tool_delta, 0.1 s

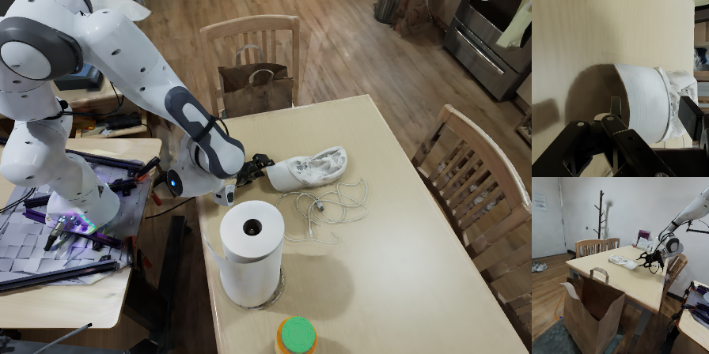R -5 865 636, 66 54 52, 54 -82 16, 55. Camera 938, -1 82 57, 100 1 0

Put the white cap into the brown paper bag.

R494497521501500500501
